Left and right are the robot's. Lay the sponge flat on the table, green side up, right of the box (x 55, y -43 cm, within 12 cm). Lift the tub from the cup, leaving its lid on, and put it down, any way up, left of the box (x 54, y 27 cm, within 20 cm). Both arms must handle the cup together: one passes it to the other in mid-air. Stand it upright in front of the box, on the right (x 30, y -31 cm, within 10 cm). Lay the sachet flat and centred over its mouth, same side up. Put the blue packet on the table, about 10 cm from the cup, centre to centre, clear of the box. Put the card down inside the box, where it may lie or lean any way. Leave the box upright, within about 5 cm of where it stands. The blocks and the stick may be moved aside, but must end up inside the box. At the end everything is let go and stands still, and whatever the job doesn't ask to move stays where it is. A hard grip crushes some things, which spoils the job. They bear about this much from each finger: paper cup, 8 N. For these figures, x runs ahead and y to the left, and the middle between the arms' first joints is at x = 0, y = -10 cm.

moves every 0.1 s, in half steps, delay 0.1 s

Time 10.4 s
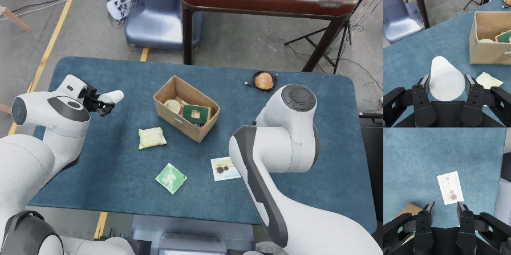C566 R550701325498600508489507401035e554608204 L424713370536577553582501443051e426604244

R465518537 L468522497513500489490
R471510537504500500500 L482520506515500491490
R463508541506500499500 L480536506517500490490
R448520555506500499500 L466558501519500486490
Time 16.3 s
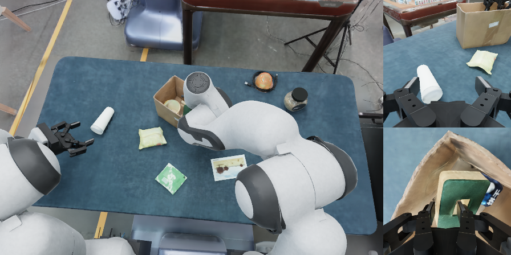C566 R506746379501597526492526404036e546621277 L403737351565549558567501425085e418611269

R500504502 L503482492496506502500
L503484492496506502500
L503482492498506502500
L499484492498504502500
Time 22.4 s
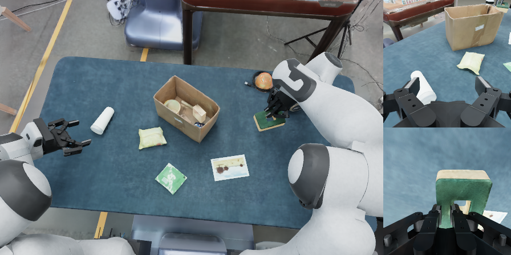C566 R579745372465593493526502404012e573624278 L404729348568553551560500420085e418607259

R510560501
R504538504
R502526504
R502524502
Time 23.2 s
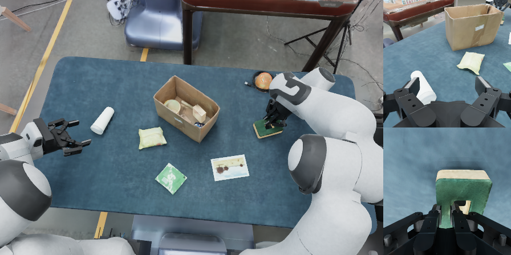C566 R582762372465593493526503404012e576631285 L404729348568553551560500420085e418607259

R498508502
R498514502
R498516502
R496512504
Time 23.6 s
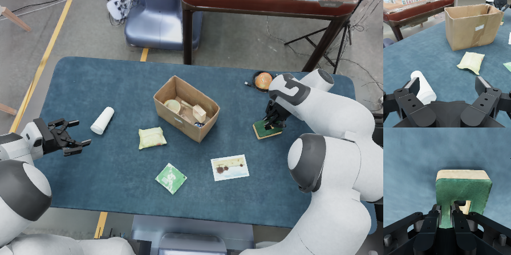C566 R582765372465593493526503404012e577633286 L404729348568553551560500420085e418607259

R496512502
R496506504500498502517
R496502504500498502517
R496500504500500502517
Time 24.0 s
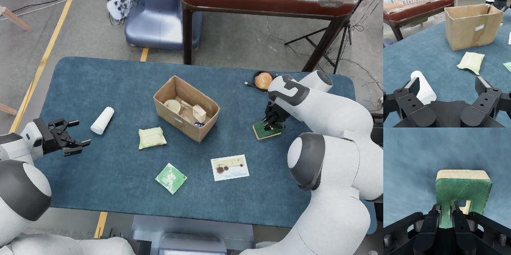C566 R582767372465593493527503404016e577634287 L404729348568553551560500420085e418607259

R498498500500500502508
R498498500
hold
hold
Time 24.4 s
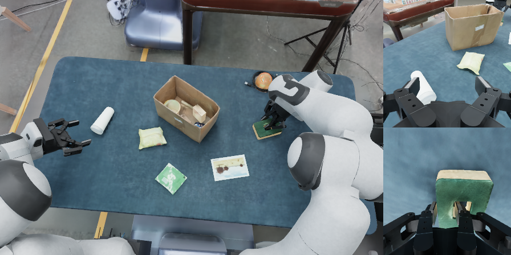C566 R582767372464593493527503404029e577634287 L404729348568553551560500420085e418607259

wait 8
R508476501
R518450504
R508424505502492498500
R492420503504484496500
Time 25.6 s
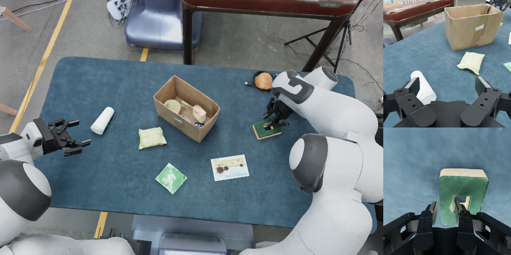C566 R584760373463593493528504404029e577631285 L404729348568553551560500420085e418607259

R462418501507472493500
R450412498511466493500
R446408499511466493500
R446412499511466493500
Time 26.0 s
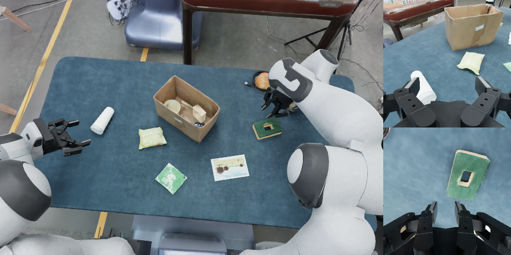C566 R576741374469595492548509413029e572623277 L404729348568553551560500420085e418607259

R440428501511466493500
R432436504511466493500
R432454504508472495489
R440466505506478496489
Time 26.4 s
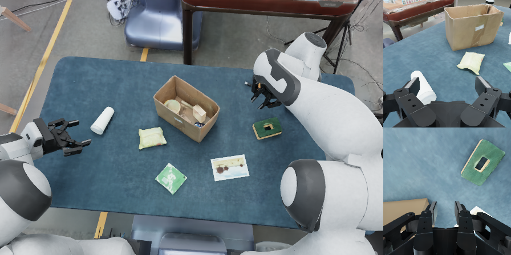C566 R562725375475596493569513428027e565616270 L404729348568553551560500420085e418607259

R444476507506480496493
R464484505504488498500
R458488504504488498500
R452494506506484497500
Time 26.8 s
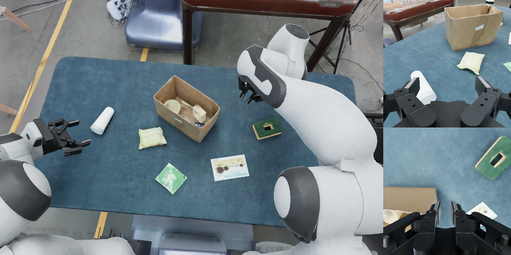C566 R551720376477597494577514438018e562615268 L404729348568553551560500420085e418607259

R429490510508482495500
R450492506506490496500
R460496505504490498500
R453500508504486498500
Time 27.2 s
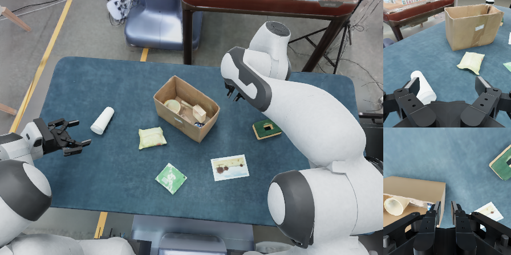C566 R540718377480598495584515448018e559614268 L404729348568553551560500420085e418607259

R425498510506484496500
R449498508504490496500
R461498509504490498500
R455498512506486497500
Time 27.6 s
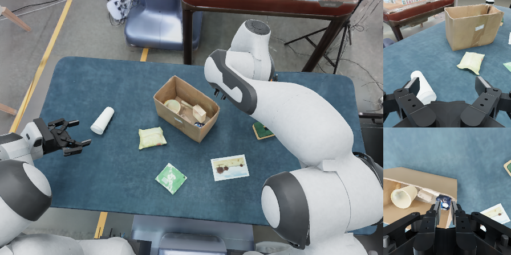C566 R528717378482598496589515457018e556615269 L404729348568553551560500420085e418607259

R425496510506482497500
R446498507504490498500
R461500509504490498500
R453500512506486496500
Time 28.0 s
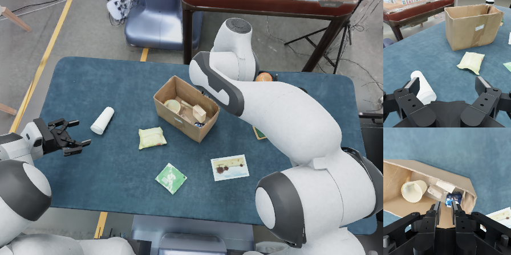C566 R516716380483599498593515467018e553616270 L404729348568553551560500420085e418607259

R423498511506482496500
R447498509504490498500
R463512511504490498500
R457526512506484497500
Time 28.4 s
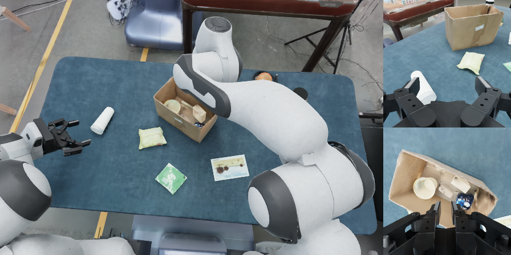C566 R505716381485599500596514477018e550618273 L404729348568553551560500420085e418607259

R427532510508482495500
R447546509504492498500
R481554510
R495558508
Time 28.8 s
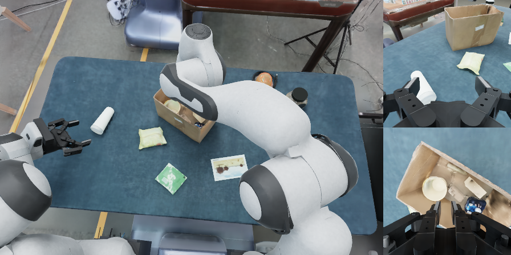C566 R494723382487599501598513486018e547621278 L404729348568553551560500420085e418607259

R488546505
R488524501
R496520502
R500524504
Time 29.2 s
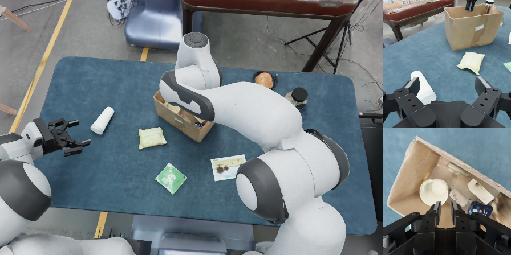C566 R492731383486599501598514486018e547625281 L404729348568553551560500420085e418607259

R498526502
R496520502
R498514502
R498516502
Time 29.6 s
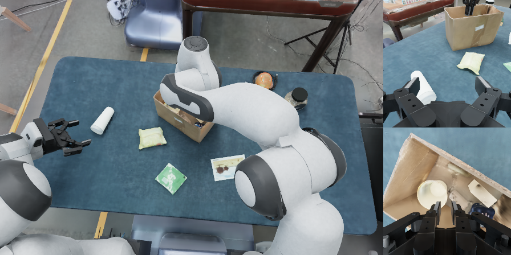C566 R492735383486599501598514486018e547626283 L404729348568553551560500420085e418607259

R498520502
R498518502
R498510502
R500504500
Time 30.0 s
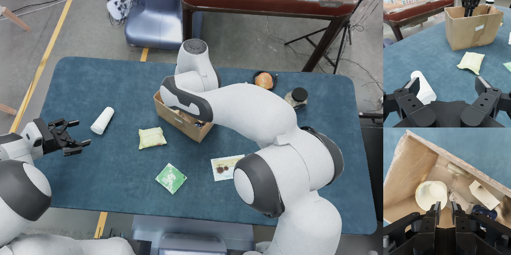C566 R491738383486599501598514486018e546627284 L404729348568553551560500420085e418607259

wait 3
R496524502
R492546501
R490554503
R492544505502502500500
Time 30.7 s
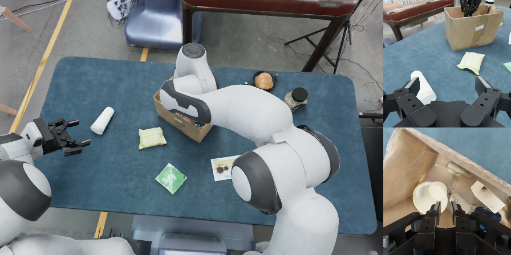C566 R490744383487599501598513486018e546629286 L404729348568553551560500420085e418607259

R496528504
R494528503
R496534500
R496534502
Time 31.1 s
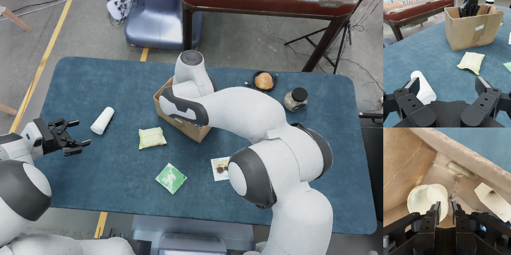C566 R489751383487599502598513485018e544632289 L404729348568553551560500420085e418607259

R494532504
R494532504
R496520504
R498506502
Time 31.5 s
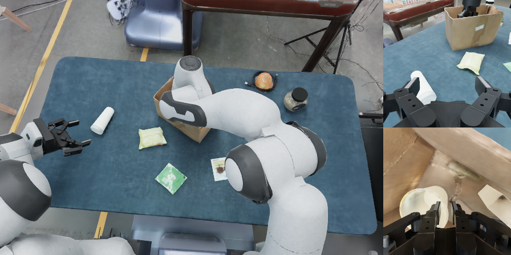C566 R489757383487599502598514485018e544635291 L404729348568553551560500420085e418607259

R500496502500500500488
R500498500498500500488
R500502500498500500492
hold
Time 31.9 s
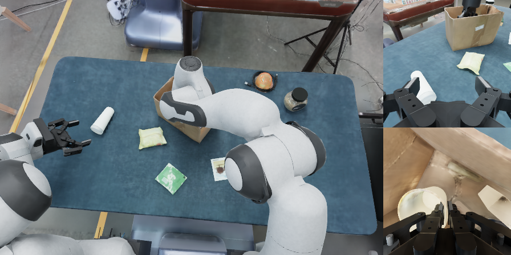C566 R489758383487599502598513485006e544636291 L404729348568553551560500420085e418607259

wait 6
R502486502
R504470506
R506452505
R506446503
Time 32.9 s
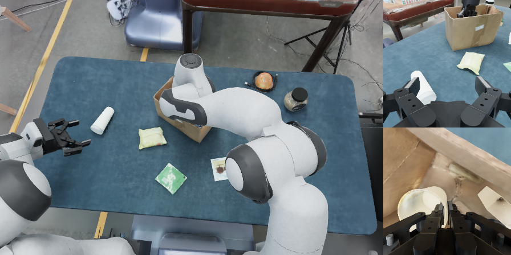C566 R489754384486599501598514485006e544635291 L404729348568553551560500420085e418607259

R502450500
R500452498
R502470498
R502488498
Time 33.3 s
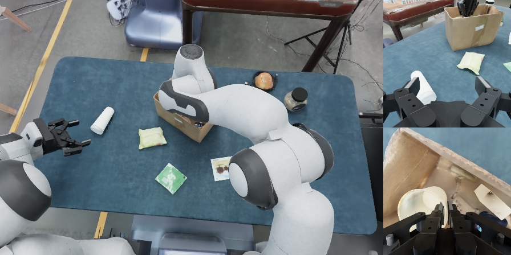C566 R489744385486599501598514485006e545631288 L404729348568553551560500420085e418607259

R502502500
R502502500
hold
hold
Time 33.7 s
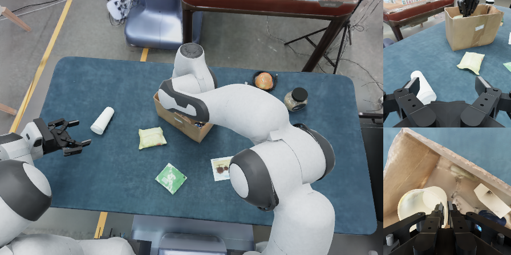C566 R489744385486599501598514485006e545631287 L404729348568553551560500420085e419607259

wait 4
R500472500 L520494496500504500500
R500444500 L539486491498508500500
R500422498 L559480487498510500500
R498426498 L559478485500510502500
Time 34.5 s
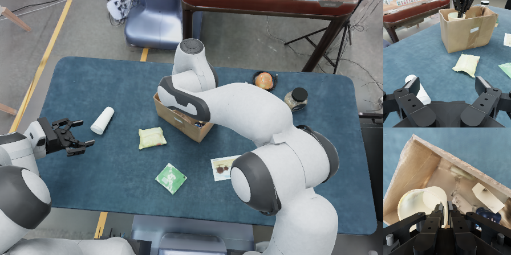C566 R489736385487599502598513485006e545628285 L410728346570553548557500417085e419606255

R498434500 L561478485500510502500
R498460500 L537486491498506502500
R503454494 L539486491498506500500
R507448489 L551484486500510500500
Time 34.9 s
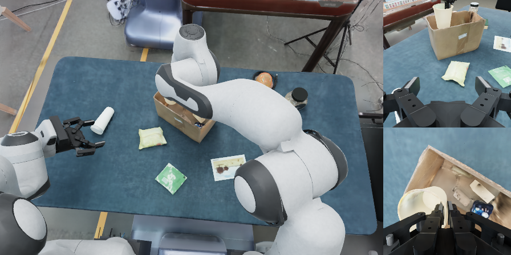C566 R490724385487599502598513485006e546624280 L420724344572554543551500414085e420605245

R511428487 L571476482500512500500
R523448468500498500500 L567474484498510502500
R532480455500496500500 L563476485498510502500
R542498446500494500500 L565478484498512502500
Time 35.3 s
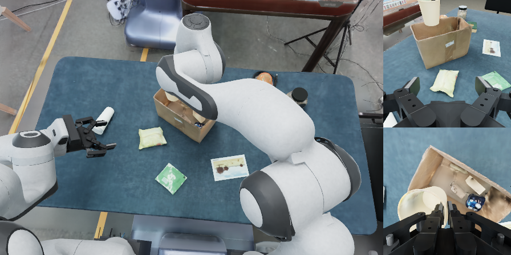C566 R493713380487599502598513486006e547618273 L434719341575554537544500410085e421605236

R540494448 L565478484500512502500
R540496446500496502500 L565478484500512502500
R542504446500494502500 L565478484498510502500
R542506448 L565478484498510502500
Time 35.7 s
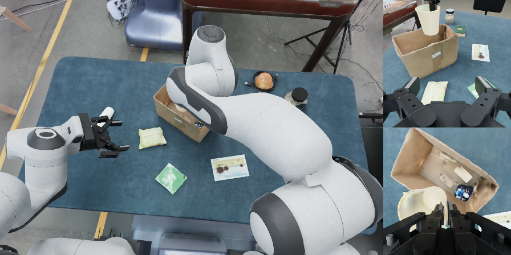C566 R502712369487599501599513490006e550612262 L447714337578555530535501406085e422606228

R542502448500496500500 L565476484500510502500
R540502446500494500500 L565476484500510500500
R542504446 L565476484498510500500
R542504448500496502500 L565478486498512502500
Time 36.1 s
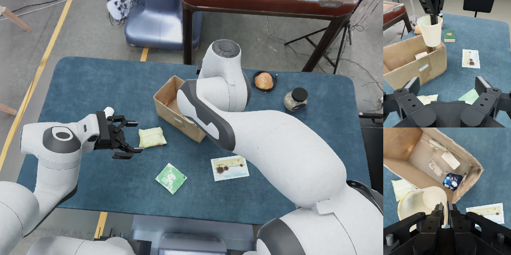C566 R511713358487599500599513493006e550608251 L461709334580556523528500404085e422607222

R542502448500494502500 L565478486500512502500
R540500448 L567478486500510502500
R542502448502496502500 L567480486500510500500
R542502448502494500500 L569482488498512500500
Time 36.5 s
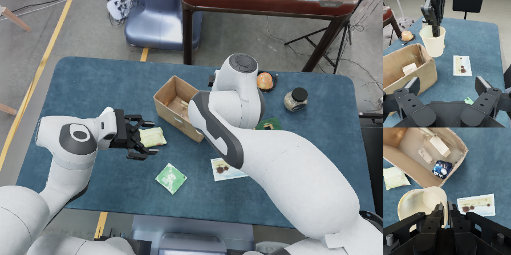C566 R520713348487599500599513496006e550605240 L475704330581557516519501402085e422608219

R542504448 L570488492498510500500
R540502448500496500500 L570492494500506502500
R542502448500494502500 L572498494500504502500
R534500457 L570506496
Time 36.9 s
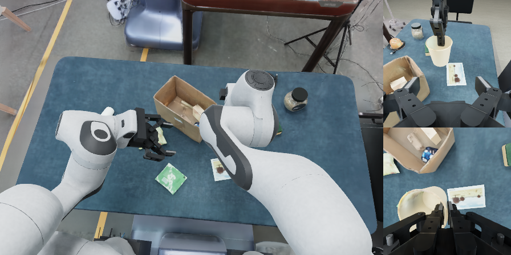C566 R529714337487599500599513500006e550604228 L489702328581557510512500401085e422607220

R522500470 L562510501
R512500481500498500500 L552514504
R511500485 L542510502
R509500489 L526506504
